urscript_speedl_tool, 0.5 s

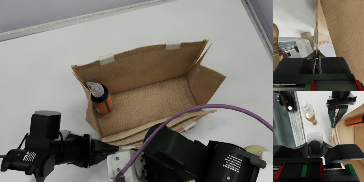R 15 625 15, -64 76 -13, -13 6 99, 46. L -68 686 86, 71 68 19, 4 -31 95, 3. Camera 818, -1 94 34, 100 1 0

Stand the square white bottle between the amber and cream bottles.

speedl(in_tool([-0.058, -0.026, 0.060, 0.05, -0.01, -0.02]), a=5) # right
rq_move(255) # right
speedl(in_tool([0.000, 0.000, 0.000, 0.00, 0.00, 0.00]), a=5) # left
rq_move(253) # left
